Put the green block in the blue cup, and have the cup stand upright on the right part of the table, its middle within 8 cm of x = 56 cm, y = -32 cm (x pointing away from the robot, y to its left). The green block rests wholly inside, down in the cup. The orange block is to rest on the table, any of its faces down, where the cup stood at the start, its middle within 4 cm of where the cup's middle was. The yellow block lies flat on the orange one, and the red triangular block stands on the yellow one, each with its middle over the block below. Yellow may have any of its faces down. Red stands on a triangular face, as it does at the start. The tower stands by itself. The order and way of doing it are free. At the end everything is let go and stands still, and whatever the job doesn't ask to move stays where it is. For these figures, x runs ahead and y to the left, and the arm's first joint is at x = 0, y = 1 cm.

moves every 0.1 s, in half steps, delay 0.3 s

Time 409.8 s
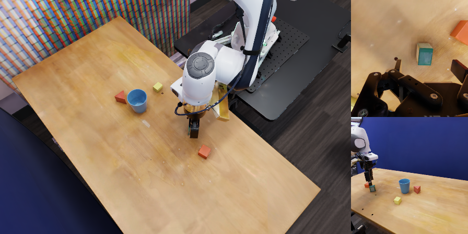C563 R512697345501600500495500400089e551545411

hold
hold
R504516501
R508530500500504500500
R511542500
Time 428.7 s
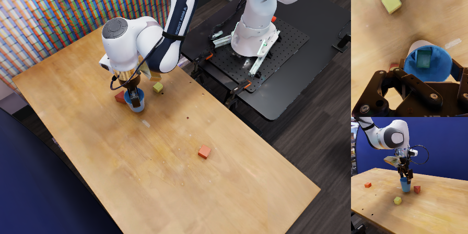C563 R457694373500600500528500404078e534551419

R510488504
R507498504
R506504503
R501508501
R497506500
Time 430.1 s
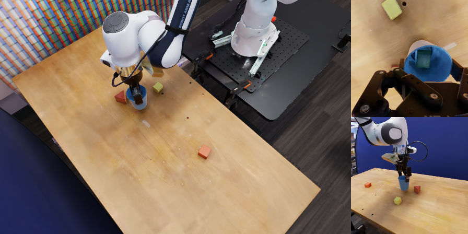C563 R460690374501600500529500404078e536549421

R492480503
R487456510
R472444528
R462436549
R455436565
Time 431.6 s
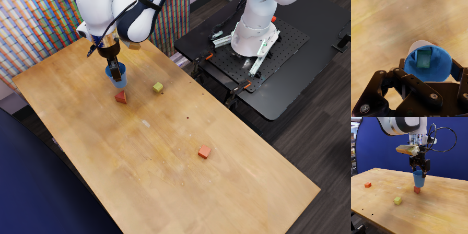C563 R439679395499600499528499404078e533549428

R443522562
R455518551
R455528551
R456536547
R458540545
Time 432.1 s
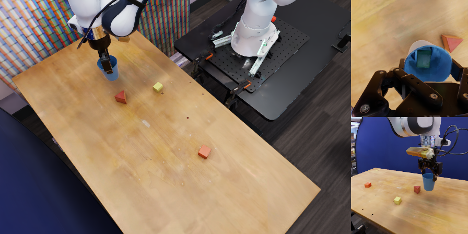C563 R429682405499600499528499404078e527553430

R466532534
R475534525
R482534516
R489532511
R490530510
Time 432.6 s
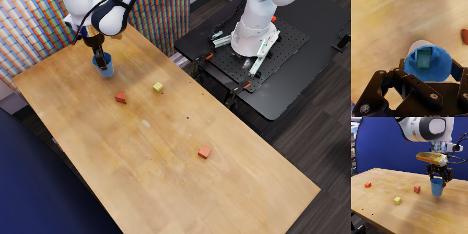C563 R422688413499600499528499404078e521558431

R490526510
R489522508
R490520507
R492520506
R494520506
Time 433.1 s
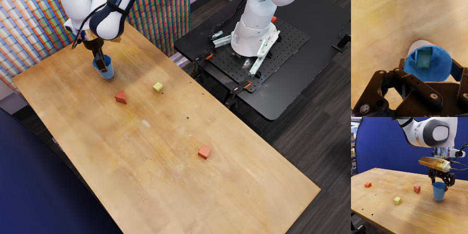C563 R421694414501600499528499404078e517562431

R496516504
R496510504
R496504504
R496504504
R496504504
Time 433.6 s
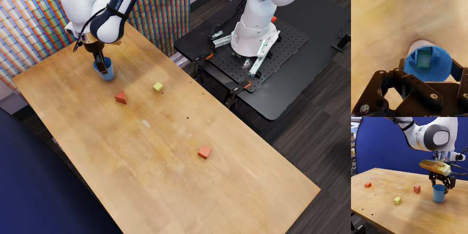C563 R420697414501600499528499404078e516563431

R497504503
R499504504
R500504503
hold
hold
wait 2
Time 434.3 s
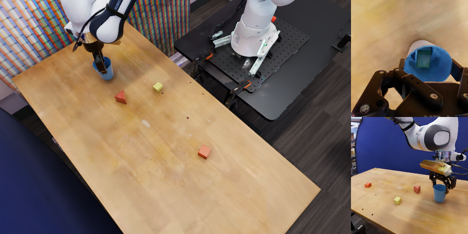C563 R420697415501600499528499404078e515564431

hold
hold
R500502500500500500514
R500502500500500500511
R500502500500500500511
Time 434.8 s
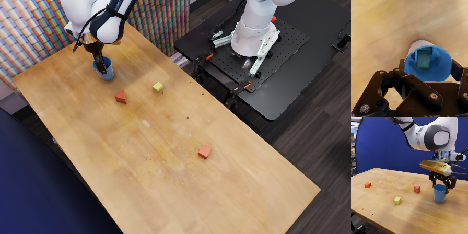C563 R420697415500600500529500404078e515564430

R500500500500500500506
R500494497
R499488496
R499486496
R500488497
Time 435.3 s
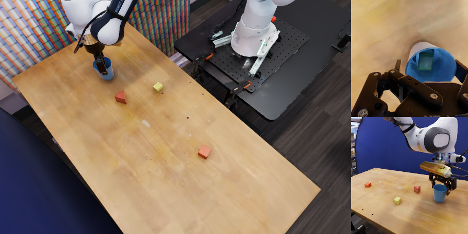C563 R420699415501600500529500404089e515565430

R504492499
R507494499
R507494499
R508474500
R508454500
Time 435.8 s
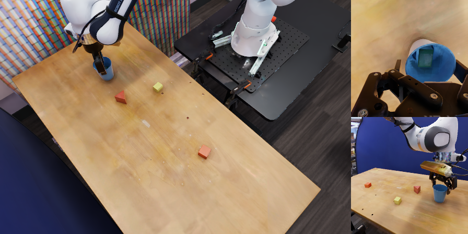C563 R419698415500600500529500404089e515564430

R510430501
R511416503
R513436504
R514462506
R514488508
R514504508
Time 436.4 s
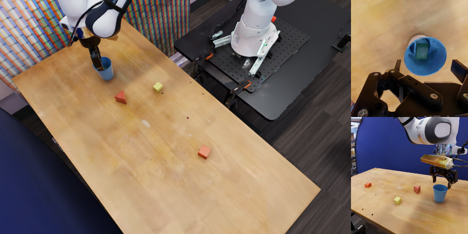C563 R418687414499600499529499404089e518561431

R511508508
R506504506
hold
R496496501
R496496501
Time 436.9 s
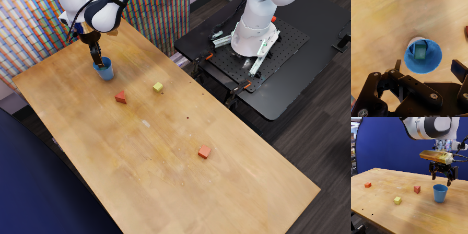C563 R420686415501600499529499404089e520558431

R496496501
R496496501
R497498500
hold
hold
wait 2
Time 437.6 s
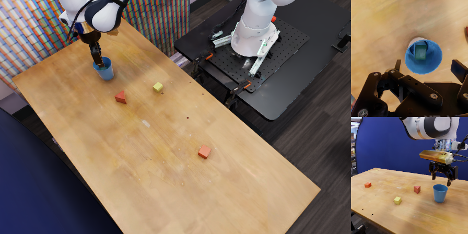C563 R420685415501600499529499404089e520558431

R513490487
R527480473
R550480453500496500500
R569484442500490500500
R579490441500486500500
R583498439500486500500
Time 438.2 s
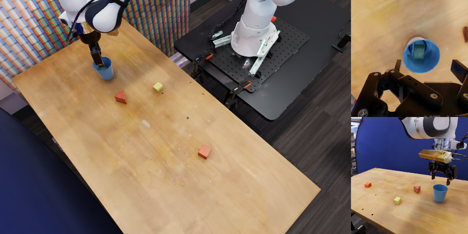C563 R421684412500600500530500405089e522557430

R583502439500484503500
R582506438499484504500
R582508438499484504500
R582508438497484503500
R581506439497484503500
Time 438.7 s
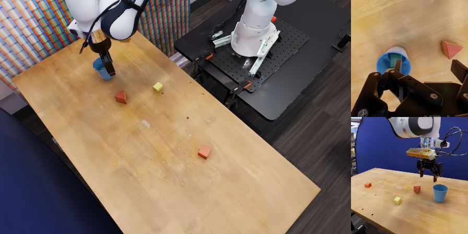C563 R435684400502600501540500408089e528552427

R579506438497484503500
R579506438499484504500
R578506436499484504500
R578506436499484504500
R576506438497484503500
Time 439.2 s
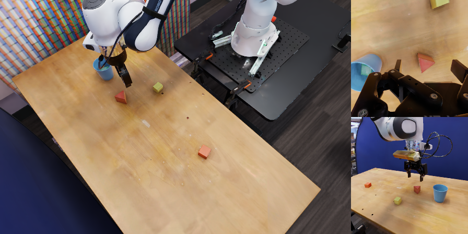C563 R449686388502600501550500413089e534549425

R576506438497484503500
R575506439497484503500
R574506438496484504500
R575506436496484504500
R575506436497484503500
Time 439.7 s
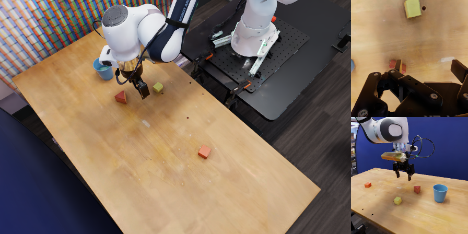C563 R464688375502600501560500420089e539547422

R575506436497484503500
R572506436497484503500
R572506436496484504500
R572508436497484503500
R572508436497484503500
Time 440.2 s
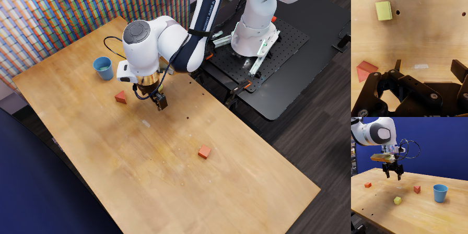C563 R478690363502600501569500428089e543546419

R571506435497484503500
R572508434497484503500
R571510432497484503500
R571512432497484503500
R569514431496484501500
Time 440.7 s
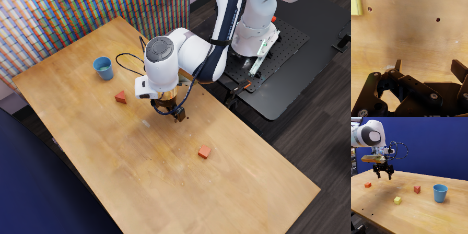C563 R492691351502600502577500436089e546546415

R569518431496484501500
R568522429496488501500
R568526426496492501500
R565526426
R541522442
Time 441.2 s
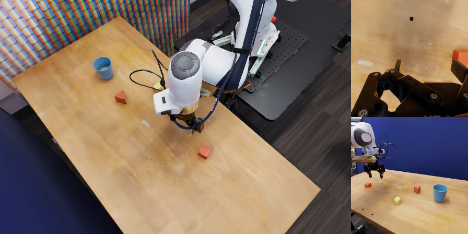C563 R506692340500600502584501446089e549546412

R534522446
R525522452
R525524452
R524524453
R518522459
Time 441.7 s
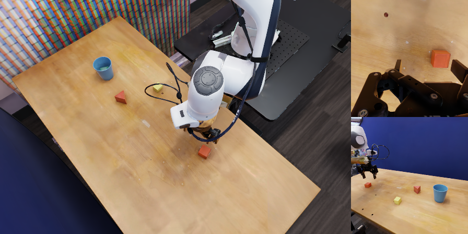C563 R516694332500600502585501448089e551548407

R514522463
R510522467
R510524470
R509526472
R509526472
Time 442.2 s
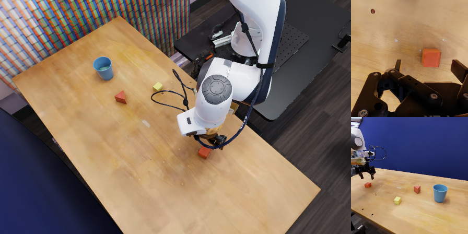C563 R520696328500600502585501448089e551549404

R509526472
R504520473
R501516476
R497512480
R496512482
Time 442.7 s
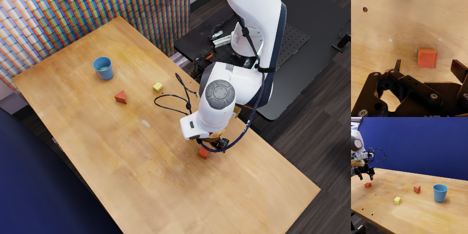C563 R522698326500600502585501448089e551551403

R497512483
R497512486
R499508490
R500504494
hold
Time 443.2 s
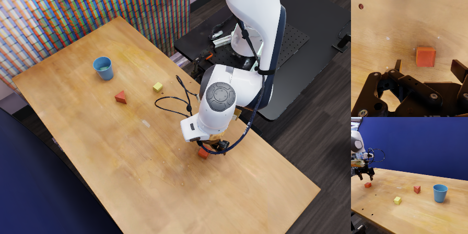C563 R522699324500600501585500447089e550552401

hold
hold
hold
hold
hold
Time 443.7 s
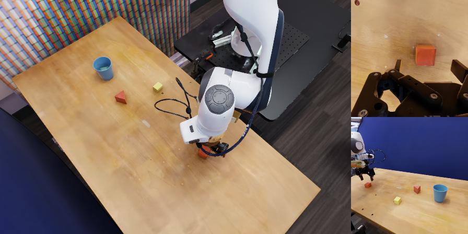C563 R522700323500600500585500447089e549553400

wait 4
R504516501
R506532500
R506550500
R506562500500502500500
R503554500
R499540499
R494524497
R492512494
R489508494
